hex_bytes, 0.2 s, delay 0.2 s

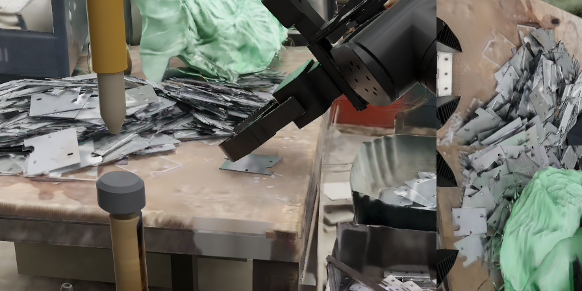R 165 279 1118, -61 76 21, 33 0 94, 76. L 14 363 894, -72 64 26, 33 -1 94, 57. Camera 387, -1 38 93, 100 2 0

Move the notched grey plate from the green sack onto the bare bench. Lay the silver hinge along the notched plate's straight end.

8008008008008008003217D57FD8348078018068B6
